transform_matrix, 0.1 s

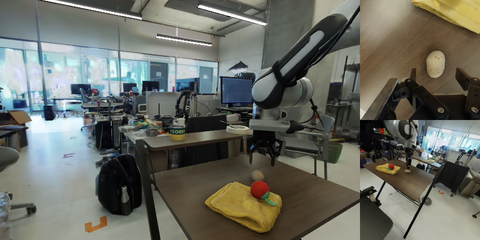R 715 7 74, -2 -1 -100, 65 76 -2, 72. Camera 275 550 345, 90 -41 -17, -41 -91 2
matrix: -0.762 0.647 -0.024 0.715 0.647 0.762 -0.007 0.007 0.013 -0.021 -1.000 0.074; gripper: 0.072

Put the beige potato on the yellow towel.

matrix: -0.768 0.640 0.004 0.726 0.640 0.768 -0.004 0.007 -0.005 -0.001 -1.000 0.032
